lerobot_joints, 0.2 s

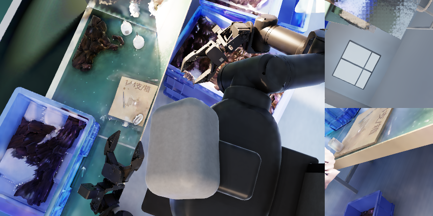R joints 56 -31 -35 -93 -171 66 -45, 149 -331 82, 49 71 -50, -80 14 -58, 74. L joints 4 35 -31 -105 51 4 -63, 266 -35 201, -3 -96 28, -89 15 42, 89. Camera 129 35 1084, 7 -21 -98, -94 -33 0
{"right_j1.pos": 56.3, "right_j2.pos": -30.7, "right_j3.pos": -35.1, "right_j4.pos": -92.9, "right_j5.pos": -171.4, "right_j6.pos": 66.2, "right_j7.pos": -45.3, "right_grip.pos": 80, "left_j1.pos": 3.6, "left_j2.pos": 35.0, "left_j3.pos": -31.0, "left_j4.pos": -104.6, "left_j5.pos": 51.4, "left_j6.pos": 4.0, "left_j7.pos": -62.8, "left_grip.pos": 96}

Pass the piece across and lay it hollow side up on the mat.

{"right_j1.pos": 55.9, "right_j2.pos": -31.7, "right_j3.pos": -33.5, "right_j4.pos": -95.0, "right_j5.pos": -169.5, "right_j6.pos": 66.7, "right_j7.pos": -41.2, "right_grip.pos": 68, "left_j1.pos": 3.6, "left_j2.pos": 35.0, "left_j3.pos": -31.0, "left_j4.pos": -104.6, "left_j5.pos": 51.4, "left_j6.pos": 4.0, "left_j7.pos": -62.8, "left_grip.pos": 95}
